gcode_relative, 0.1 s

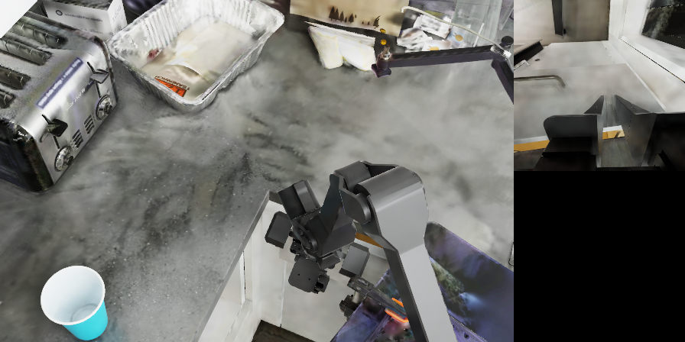R 344 -205 -70, 20 -36 -91, 96 28 10, 15. Camera 69 317 1022, 36 -44 -82, -78 -63 0

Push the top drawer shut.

G91 G1 X-0.4 Y-0.1 Z-5.8 A-1.4 B0.0 C-0.1 S15.4
